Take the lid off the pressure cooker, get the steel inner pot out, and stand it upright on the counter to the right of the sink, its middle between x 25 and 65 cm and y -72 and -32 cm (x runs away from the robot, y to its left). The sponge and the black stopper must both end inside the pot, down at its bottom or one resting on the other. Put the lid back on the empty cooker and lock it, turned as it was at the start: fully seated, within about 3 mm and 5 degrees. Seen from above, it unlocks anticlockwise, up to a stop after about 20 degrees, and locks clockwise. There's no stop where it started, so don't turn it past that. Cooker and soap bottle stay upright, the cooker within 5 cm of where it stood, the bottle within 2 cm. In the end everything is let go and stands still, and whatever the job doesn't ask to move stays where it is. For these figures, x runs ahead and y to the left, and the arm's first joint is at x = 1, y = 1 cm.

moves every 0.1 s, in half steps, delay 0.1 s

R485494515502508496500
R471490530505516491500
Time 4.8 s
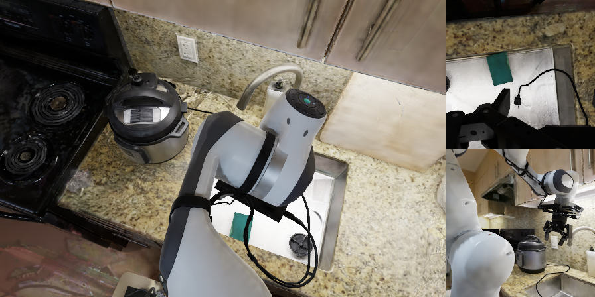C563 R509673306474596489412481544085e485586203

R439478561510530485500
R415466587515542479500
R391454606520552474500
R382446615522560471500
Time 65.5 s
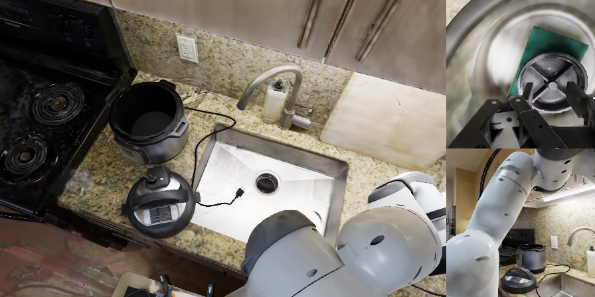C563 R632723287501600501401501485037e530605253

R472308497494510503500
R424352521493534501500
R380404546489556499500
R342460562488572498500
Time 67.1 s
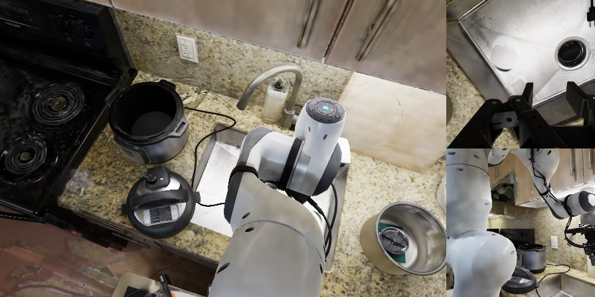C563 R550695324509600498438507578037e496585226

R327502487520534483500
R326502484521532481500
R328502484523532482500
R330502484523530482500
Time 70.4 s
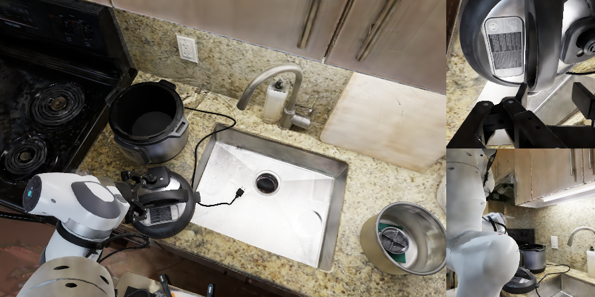C563 R448706316542587526484479596049e474586214

R510576523499500506500
R506568519498498508500
R497546510498498508500
R490528506498498508500
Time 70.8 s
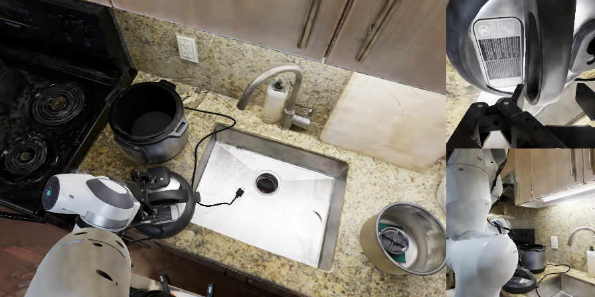C563 R452716320543586525484480597056e475586225

R487514504501498507500
R487506504502498505500
R487506503502498505500
R489506503502498505500
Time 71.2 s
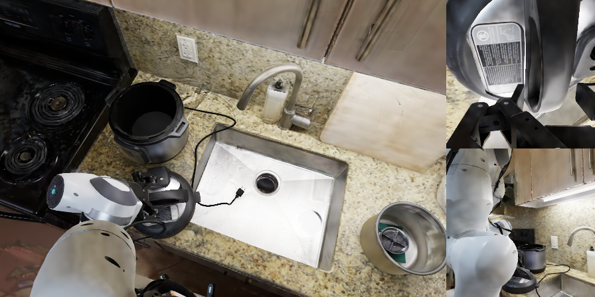C563 R452718320543587525485480597056e476586228

R492506503
R496506500
R499504497
R501504498
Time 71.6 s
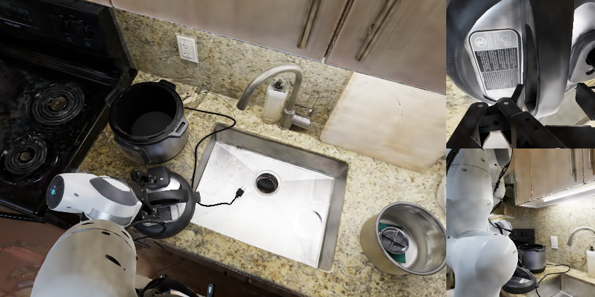C563 R451719321541588525484479597056e476586228

R504502497
R504502497
R504500497
R504500497
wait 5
R502496501500500500460
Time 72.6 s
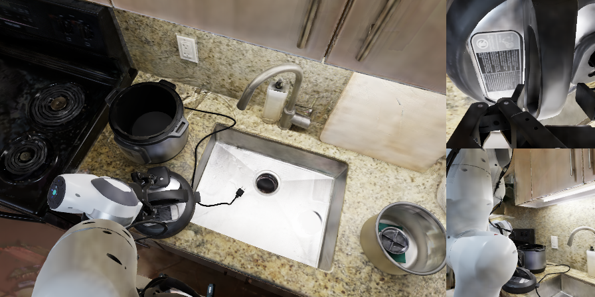C563 R451719320541588525484480597056e476586229

R502496501500500500460
R502496501500500500460
R500496500500500500460
R500476500500498500466
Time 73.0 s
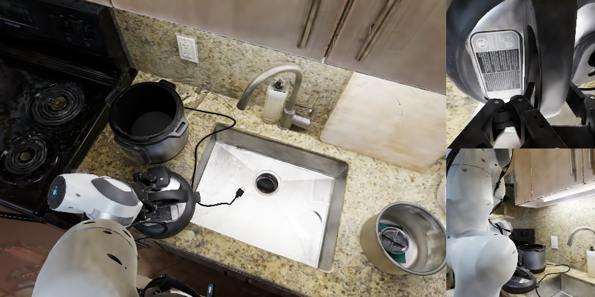C563 R451719320541588525484479597031e476586228

R498454499500498500472
R499410497500496500472
R499366497503494499472
R500322496504492497490
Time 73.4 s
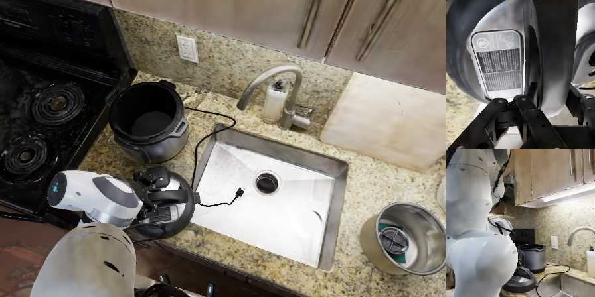C563 R451716320539589523486481597028e476586224

R503296490505492494490
R501282485504490493490
R498280483503490495490
R493288496500490496490
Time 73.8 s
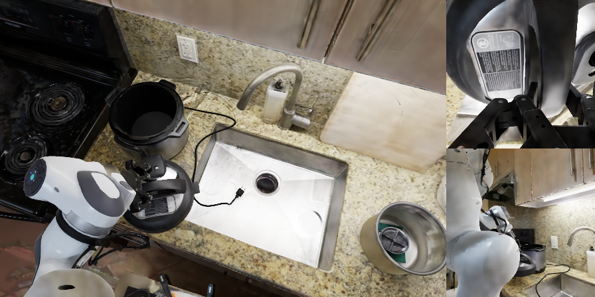C563 R452693320539588527483479596028e475586206

R488296510499490497490
R477340558498488499490
R467380602497488501490
R461430642496488500490
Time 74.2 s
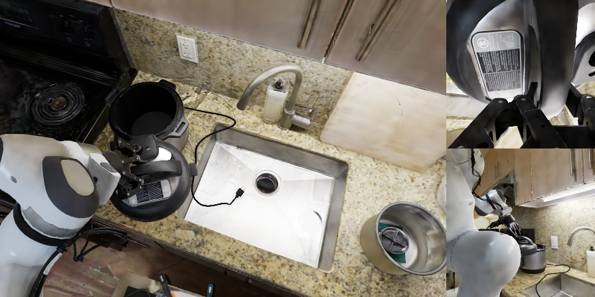C563 R452669322540586531479475595028e476589195

R462464669495490497490
R459486688493490496490
R452494698496490498490
R448492692499492502490
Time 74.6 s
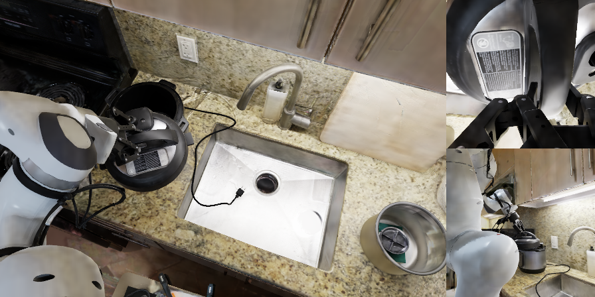C563 R449663340539585535473475593028e475586211

R449488683501494503490
R452484658501496503490
R460480635
R467476602500500500490
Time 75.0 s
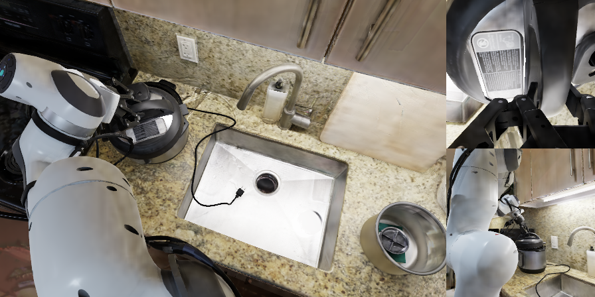C563 R444666367537585538467474591028e479588240

R471474577
R475470548
R481468528
R485466515
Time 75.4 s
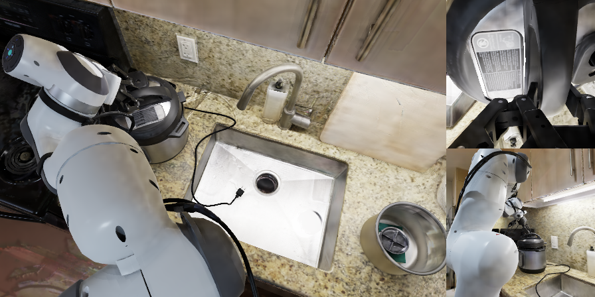C563 R441667378536585538466474590028e480592251

R488466510
R492468507
R492472507
R495480506
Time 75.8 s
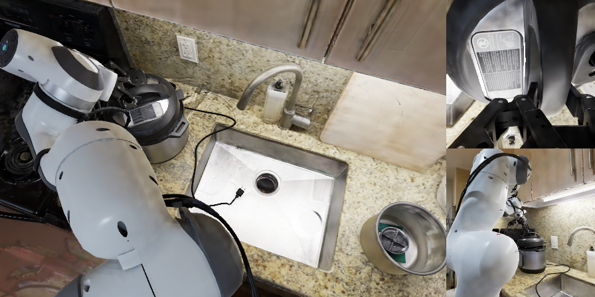C563 R440665378537585538467474591028e480593253

R499488506
R502498505
R502502501
hold
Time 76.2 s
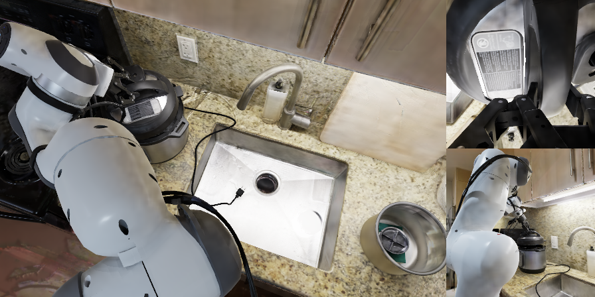C563 R440662379537585538468474591028e480594254

hold
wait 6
R503512499
R504524502
R504538505
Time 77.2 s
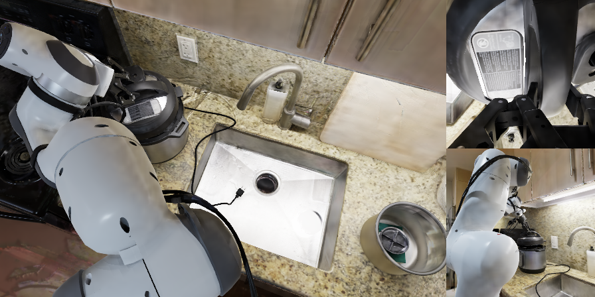C563 R440663379537585537468474591028e480594254

R505548507501500498490
R504546513
R503538520
R500528522501498503490
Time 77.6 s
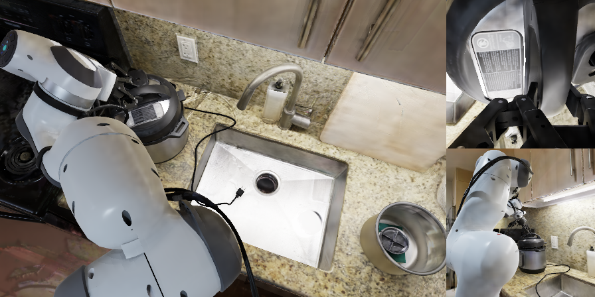C563 R441668379539585536468475592028e480595256

R498524521498498504490
R499522520495498506490
R496524521490498506490
R497528519490498506490
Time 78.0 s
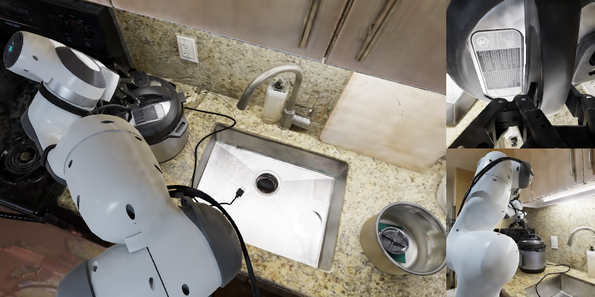C563 R441669381539585536469475592028e480595257

R495532513488496505490
R495530509488496505490
R495522506489496503490
R495512506492496503490
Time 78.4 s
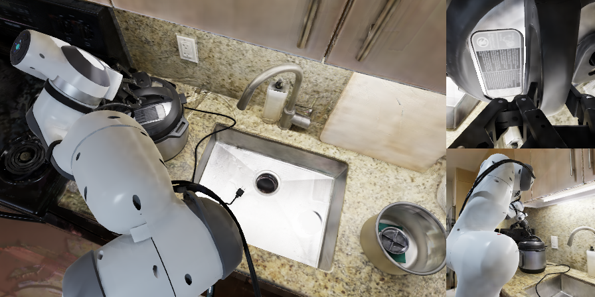C563 R442672382538586534470477592028e480597259

R495510502492496503490
R495510502492496503490
R495510502494496503490
R495508502494496503490
